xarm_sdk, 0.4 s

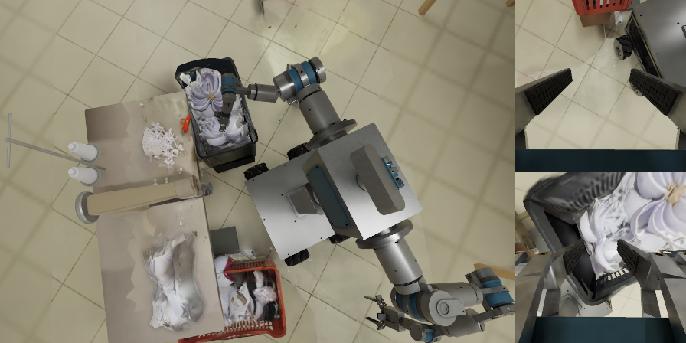R 264 -550 -12, 16 -9 -98, -59 -81 -2, 57. L 0 613 -104, 34 -15 -93, -43 -90 -1, 92. Base. Camera 306 -41 1394, -7 -14 -99, -90 43 0
right.set_servo_cartesian([264.3, -549.7, -12.4, -178.9, -10.6, -36.3])
right.set_gripper_position(520)
left.set_servo_cartesian([0.3, 613.0, -104.2, -179.5, -22.1, -25.6])
left.set_gripper_position(833)
base.move(0.0, 0.0, 0.0)

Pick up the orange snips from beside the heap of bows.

right.set_servo_cartesian([274.0, -555.1, 8.0, -178.2, -9.5, -44.2])
right.set_gripper_position(525)
left.set_gripper_position(850)
base.move(-0.1, 0.1, 0.0)
